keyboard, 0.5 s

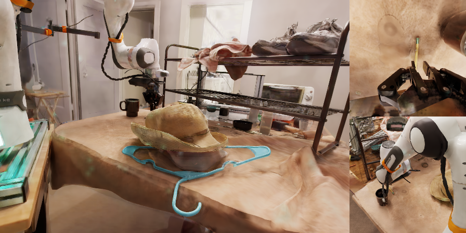R -97 200 977, 11 98 14, -77 -1 64, 27. Camera 245, 2 23 97, 100 -7 0

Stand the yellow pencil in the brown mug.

> d3 f15 w3 x1
